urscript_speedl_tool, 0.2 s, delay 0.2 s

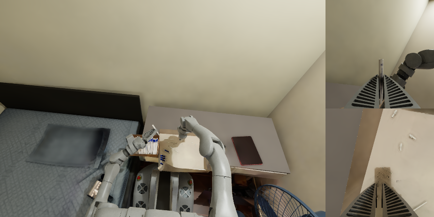R 166 1262 681, -4 99 15, 21 16 -97, 12. L -40 1053 631, 78 -20 59, 44 -49 -75, 9. Camera 1295, 1 78 62, 100 -1 0

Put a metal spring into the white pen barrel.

speedl(in_tool([0.004, -0.004, -0.002, 0.00, 0.00, 0.00]), a=5) # right
rq_move(227) # right
speedl(in_tool([0.000, 0.000, 0.000, 0.00, 0.00, 0.00]), a=5) # left
rq_move(249) # left
